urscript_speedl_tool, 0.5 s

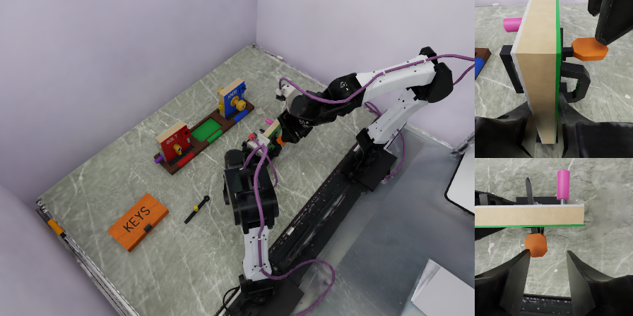R 164 767 589, -54 74 39, 61 3 79, 46. L 96 839 582, 60 6 80, 80 7 -60, 20. Camera 939, 0 84 54, 100 0 0

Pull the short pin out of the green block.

speedl(in_tool([-0.004, 0.073, -0.087, 0.18, -0.38, 0.26]), a=5) # right
rq_move(149) # right
speedl(in_tool([0.000, 0.000, 0.000, 0.00, 0.00, 0.00]), a=5) # left
rq_move(255) # left
